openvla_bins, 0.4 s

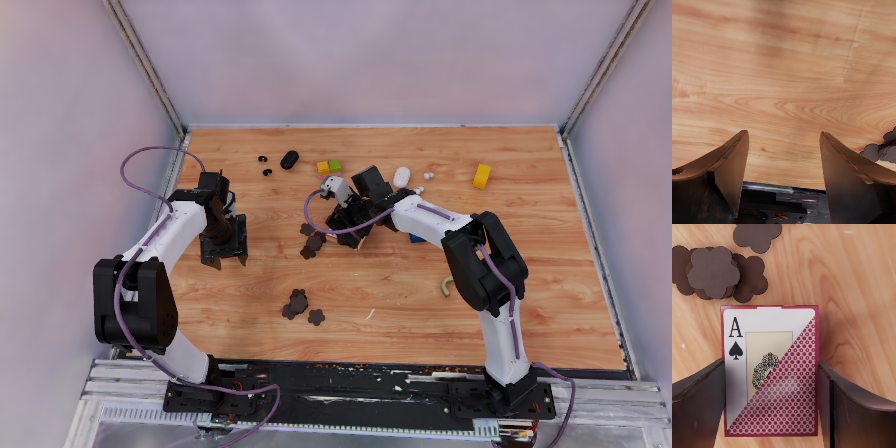R 26 15 1067, -57 16 81, 44 -77 46, 65. L -247 87 1001, 2 37 93, 99 -15 3, 52. Camera 973, -5 -51 -86

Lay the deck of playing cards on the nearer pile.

104 161 109 128 129 128 144 128 128 128 128 128 128 146
